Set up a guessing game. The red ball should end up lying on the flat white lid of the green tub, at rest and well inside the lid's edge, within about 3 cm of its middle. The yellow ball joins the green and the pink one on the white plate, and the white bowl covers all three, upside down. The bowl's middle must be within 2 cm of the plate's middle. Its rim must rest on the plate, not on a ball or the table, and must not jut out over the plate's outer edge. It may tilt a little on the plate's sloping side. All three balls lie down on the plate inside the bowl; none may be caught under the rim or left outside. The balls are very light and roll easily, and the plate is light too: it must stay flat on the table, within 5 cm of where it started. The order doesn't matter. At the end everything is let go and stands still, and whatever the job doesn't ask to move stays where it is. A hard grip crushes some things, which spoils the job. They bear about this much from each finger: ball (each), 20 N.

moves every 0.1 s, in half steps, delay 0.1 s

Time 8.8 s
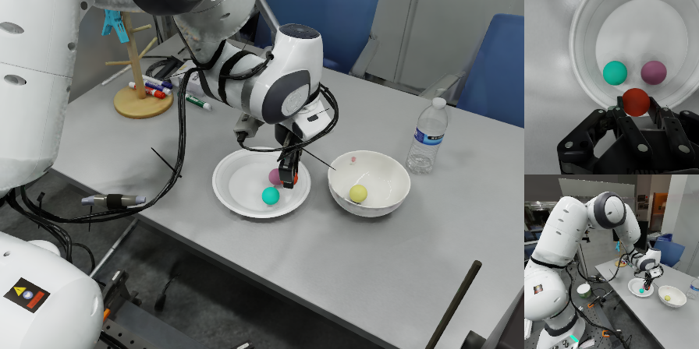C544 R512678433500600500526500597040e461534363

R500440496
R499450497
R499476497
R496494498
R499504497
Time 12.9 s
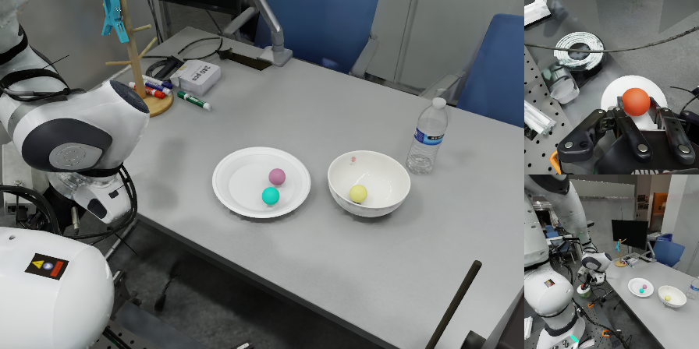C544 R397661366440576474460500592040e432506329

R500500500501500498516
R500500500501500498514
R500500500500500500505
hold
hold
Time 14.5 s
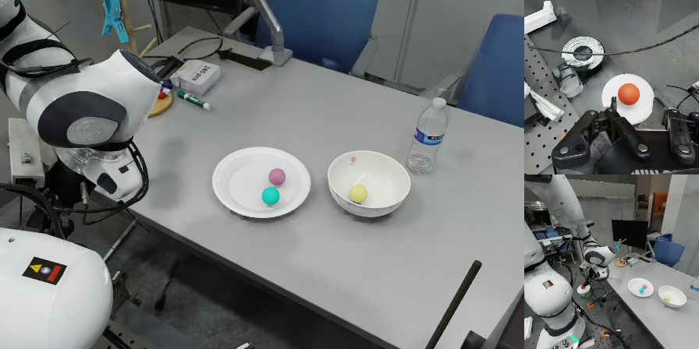C544 R403649369441576475460499592056e432503317

R516474504
R506492501
R502504496
hold
hold
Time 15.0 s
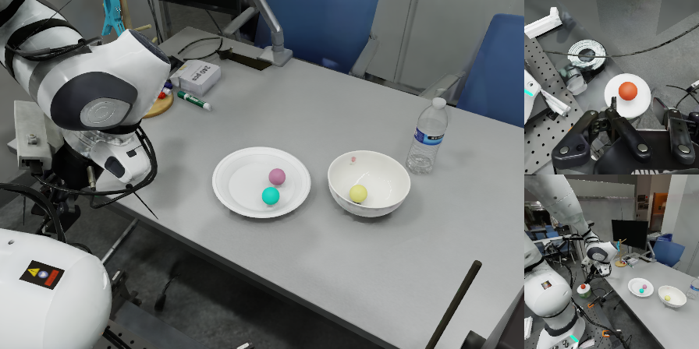C544 R406644370441576474460500592056e432502311

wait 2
R507500508e501500503
R522498532504500497500e505502516
R542498565507500495500e513504536
R567500596511500492500e522508557
R594504617512502490500e531514575
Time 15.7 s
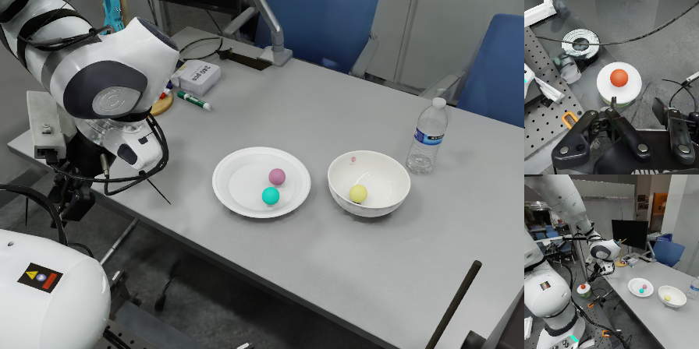C544 R413644379444580478460497592056e434503316

R622508632513502489500e539520584
R652512637515500485500e548528589
R679518637515502481500e558536587
R704522628515502476500e569544584
R723528613514502473500e573554579
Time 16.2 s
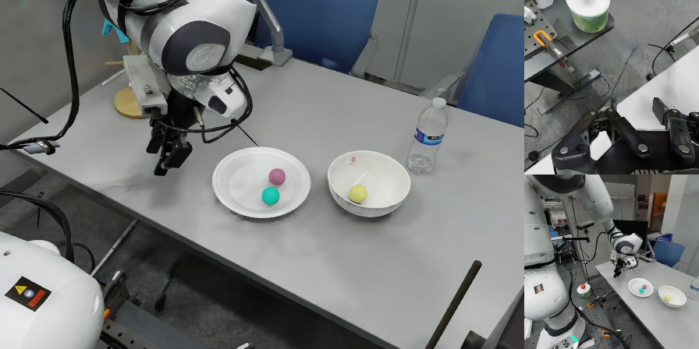C544 R452647414456589491461490592056e446510336

R736532593510502472500e577562572
R745534568506502471500e580568563
R740532547504502471500e579572551
R726530526503500472500e574570539
R704528508501500473500e567566526
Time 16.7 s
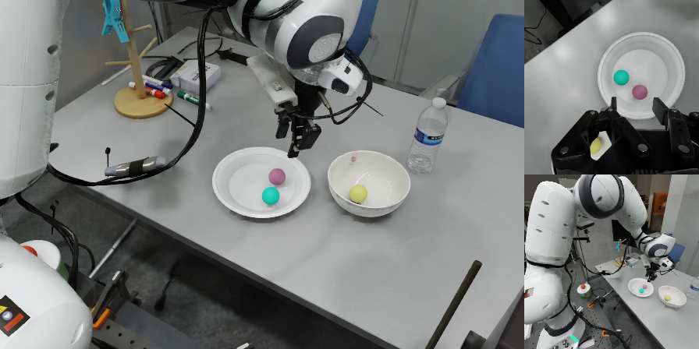C544 R514656432481598500460492592056e466525351

R678524497499500477500e558562519
R642518491500500479500e545552513
R602512491499500486500e532538508
R557506494498500490500e519522503
R521500500e505510503
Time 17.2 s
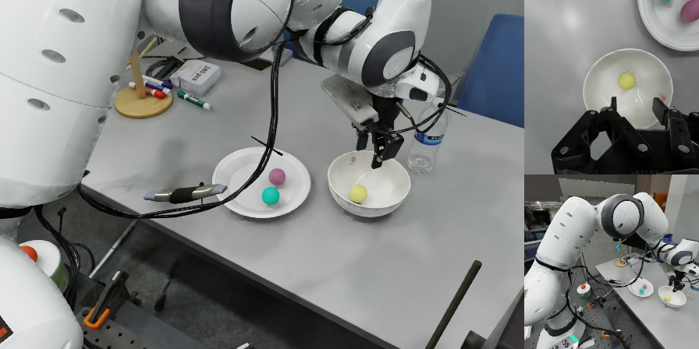C544 R552662430499600500460500592056e478538355

hold
hold
hold
hold
R495520497
R490540497
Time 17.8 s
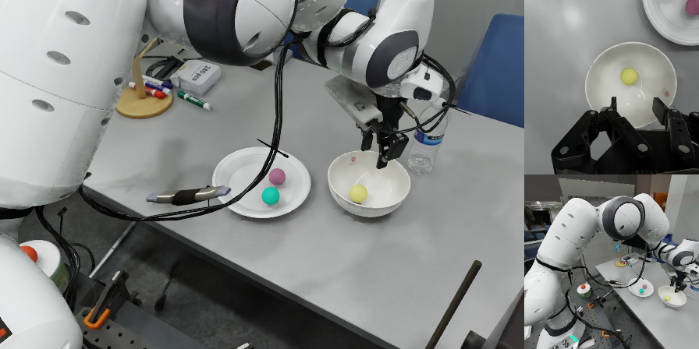C544 R553662430500600500460500592056e479540356

R488562501502498501500
R487566502
R488566501
R490566502
R496560503
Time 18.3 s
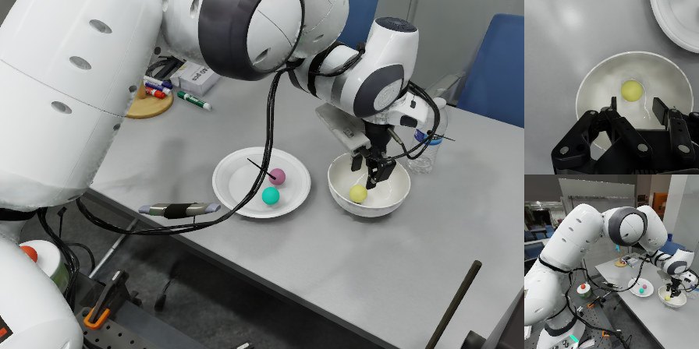C544 R550677429500600500459500591056e481545359

R500554504
R502544505
R502540505
R503522504
R503506504
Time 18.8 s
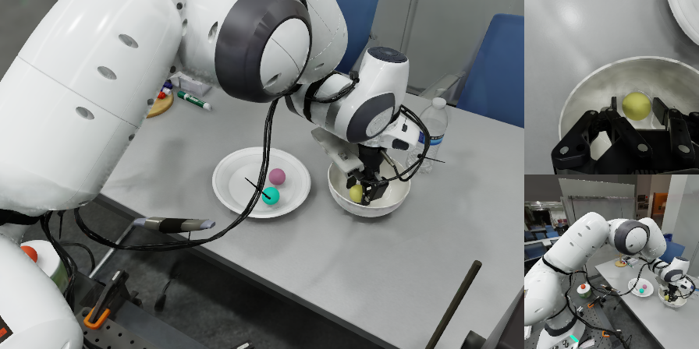C544 R549690429500600500459500591056e483553361

R501496503500500500484
R499498502499500502484
R499500502499500502486
hold
hold
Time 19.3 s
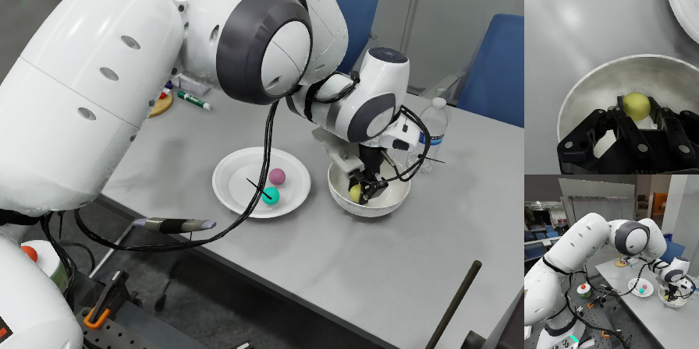C544 R550689430500600500459500591040e483553361

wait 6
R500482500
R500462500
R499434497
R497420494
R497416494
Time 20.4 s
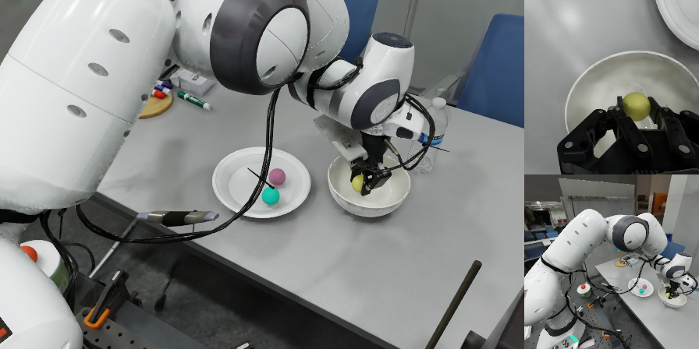C544 R550681430499600500459500591040e482549360

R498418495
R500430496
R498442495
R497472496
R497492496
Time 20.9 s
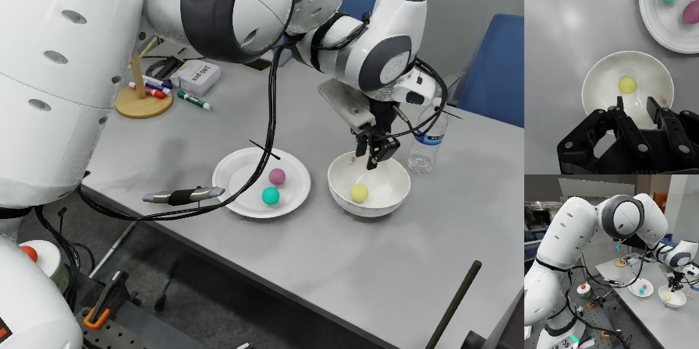C544 R550662430499600500459499591040e478538355

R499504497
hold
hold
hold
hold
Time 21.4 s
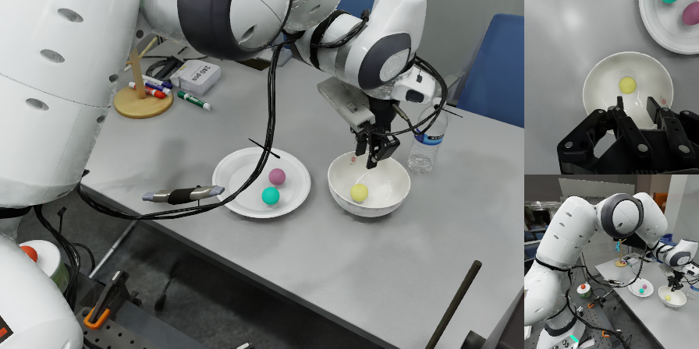C544 R550662430499600500459500591040e478538355

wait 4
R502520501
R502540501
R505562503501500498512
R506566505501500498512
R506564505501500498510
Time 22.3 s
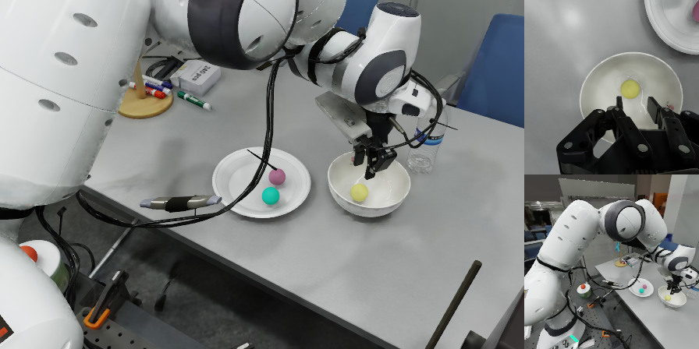C544 R550671430500600500459500591046e480542357

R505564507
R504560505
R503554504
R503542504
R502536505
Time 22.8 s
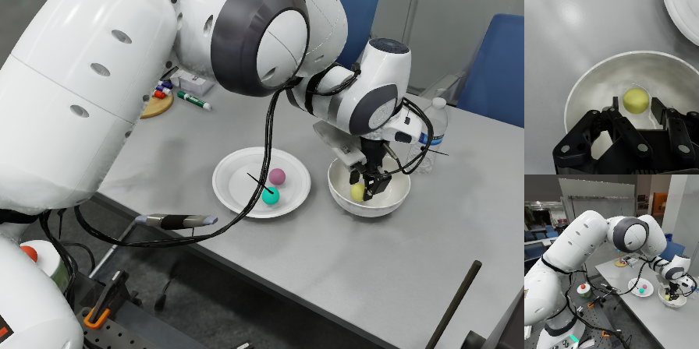C544 R551686430501600499459501591052e483551361

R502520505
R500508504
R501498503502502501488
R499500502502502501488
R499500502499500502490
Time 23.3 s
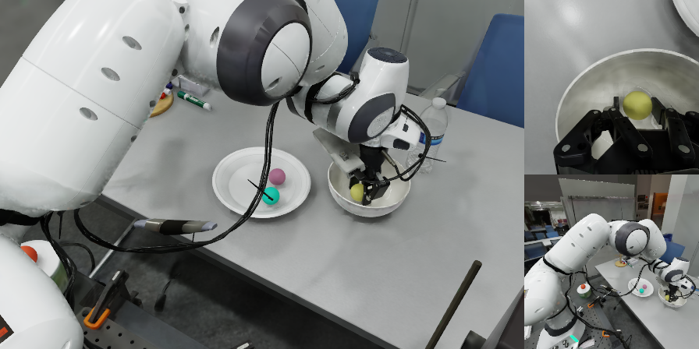C544 R551690430501600500459501591045e483554362

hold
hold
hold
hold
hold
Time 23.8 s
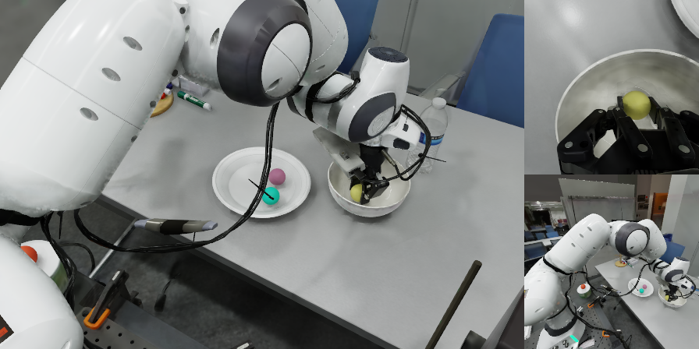C544 R551690430500600499459501591040e483554362

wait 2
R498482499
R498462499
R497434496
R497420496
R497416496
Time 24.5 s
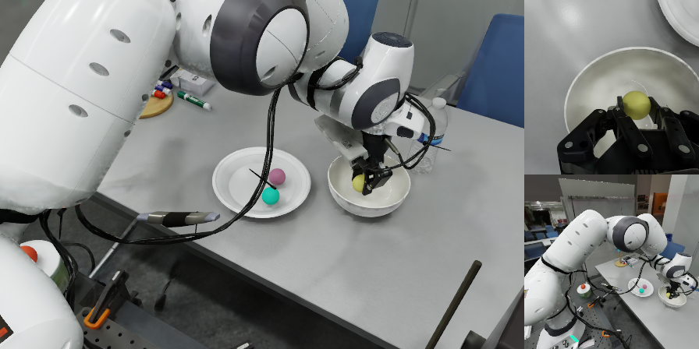C544 R551681431500600500459500591040e482549360

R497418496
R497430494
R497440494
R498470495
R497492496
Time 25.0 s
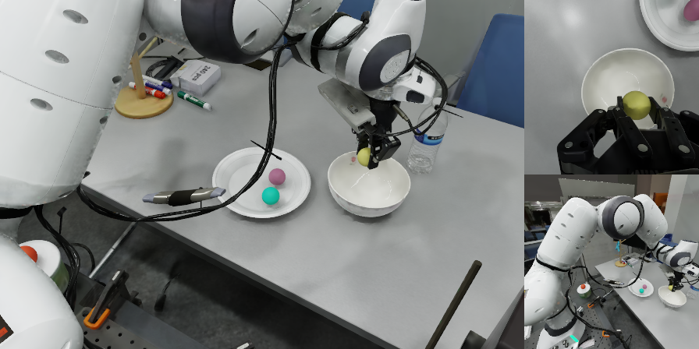C544 R551662431500600500459500591040e478539356

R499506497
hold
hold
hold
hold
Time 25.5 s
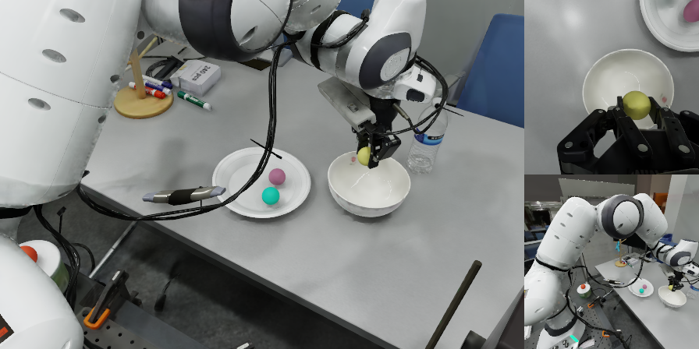C544 R551662431500600499459501591040e478538356

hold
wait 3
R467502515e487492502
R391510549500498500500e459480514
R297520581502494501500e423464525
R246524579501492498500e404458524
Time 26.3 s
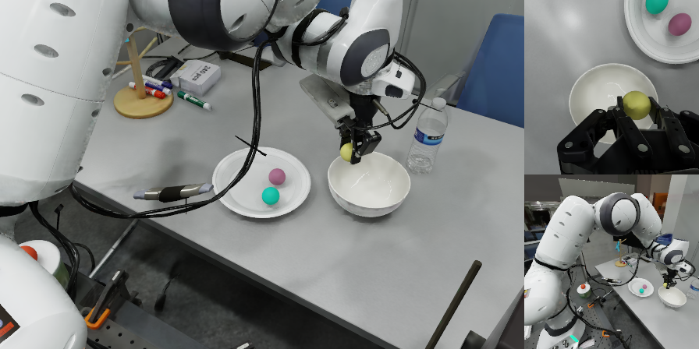C544 R536664437500600499458500591040e473536357

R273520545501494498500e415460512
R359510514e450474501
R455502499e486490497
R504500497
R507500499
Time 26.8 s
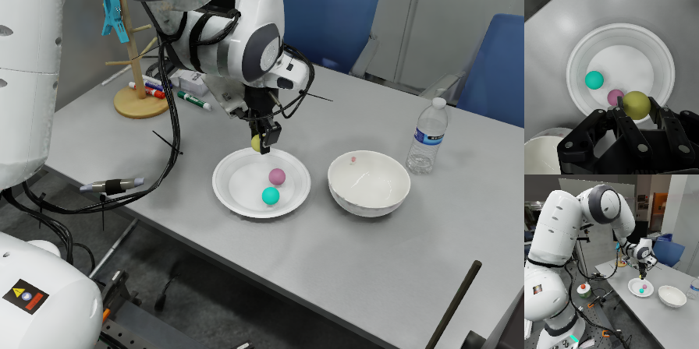C544 R496667446501600500455500589040e457529360

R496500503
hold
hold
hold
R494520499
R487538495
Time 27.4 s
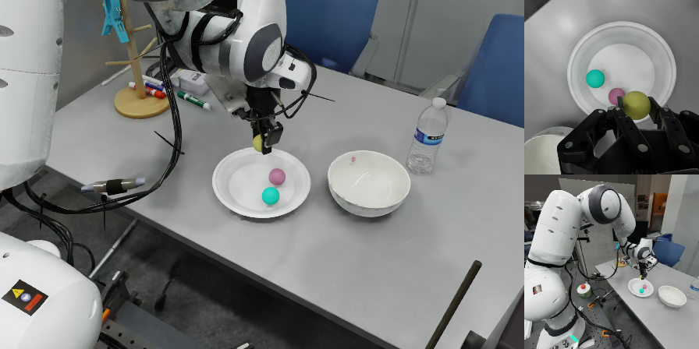C544 R496667446500600500455500589040e458530361

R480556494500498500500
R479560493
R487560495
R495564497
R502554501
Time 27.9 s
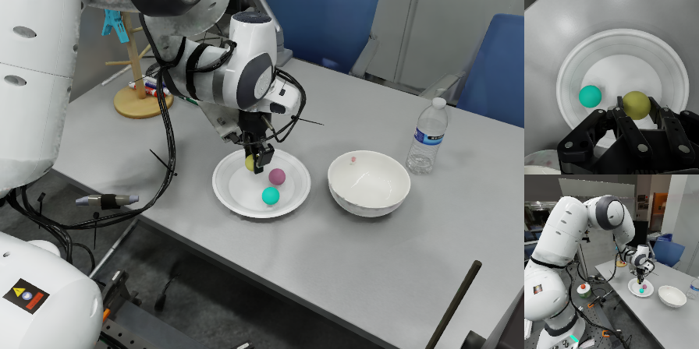C544 R492682444500600499454501589040e459535365

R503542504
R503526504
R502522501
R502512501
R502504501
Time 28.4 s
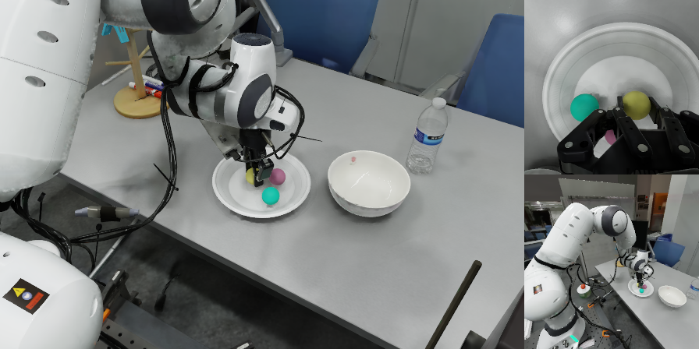C544 R492691444500600499454500589040e460541369

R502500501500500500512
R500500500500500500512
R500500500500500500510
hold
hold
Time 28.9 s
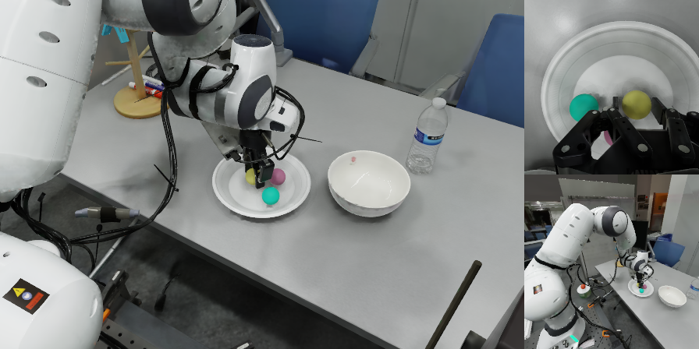C544 R492691444500600500454500589052e460541369

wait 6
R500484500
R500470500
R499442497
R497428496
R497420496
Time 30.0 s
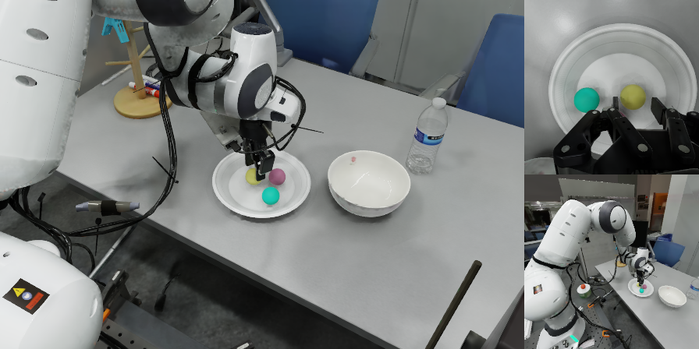C544 R492683445500600500454500589052e459537366

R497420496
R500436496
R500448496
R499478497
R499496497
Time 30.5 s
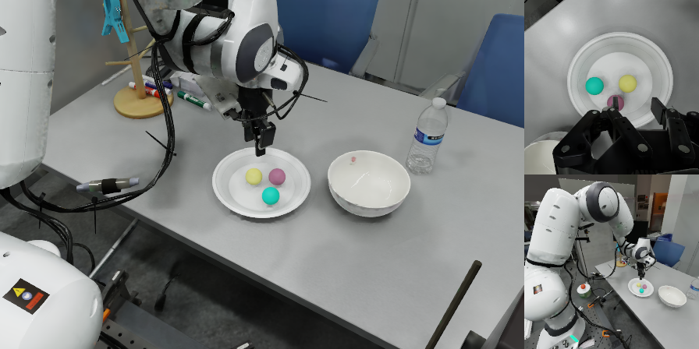C544 R492666445500600500454500589052e456527359

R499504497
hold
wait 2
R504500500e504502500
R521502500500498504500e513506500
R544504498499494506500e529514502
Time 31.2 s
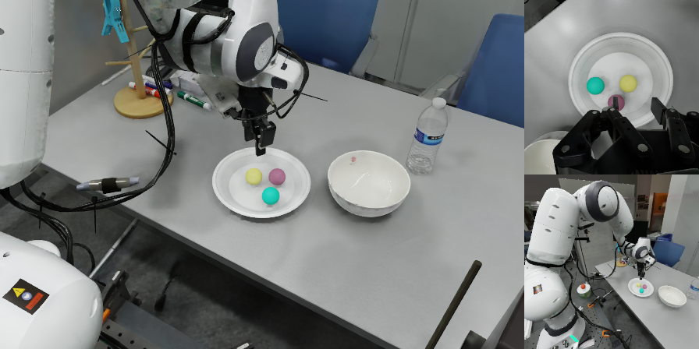C544 R493666444500600500453500588052e457528359

R569506498499492511500e541524504
R583506496501490512500e551530502
R594506493501488514500e560534498
R604506487503488515500e570538492
R614506481506486519500e575544485
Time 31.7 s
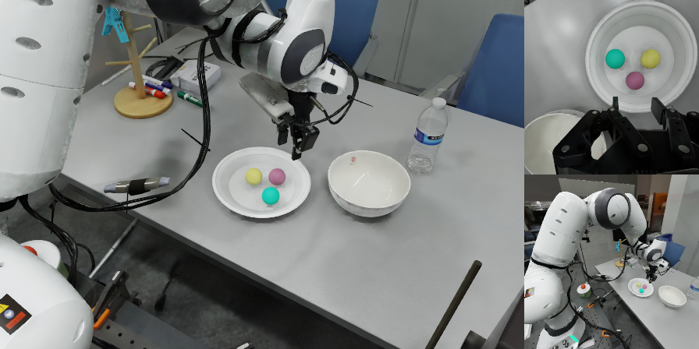C544 R514667442491600500446496584052e469533358

R618504474512484520500e578546480
R620502466515484519500e578548473
R619500459518484518500e575550465
R618496452520486517500e573552460
R613494449524486515500e567550454
